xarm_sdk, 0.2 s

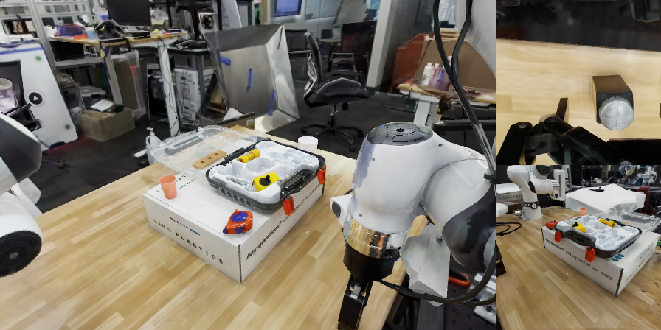R 288 76 54, 0 1 -100, 2 100 1, 89. Camera 264 453 543, 47 -73 -49, -85 -53 -3
arm.set_servo_cartesian([287.6, 75.8, 54.1, 179.4, 0.1, 178.6])
arm.set_gripper_position(850)

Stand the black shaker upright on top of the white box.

arm.set_servo_cartesian([290.1, 76.2, 33.3, 179.9, -0.3, 179.6])
arm.set_gripper_position(813)
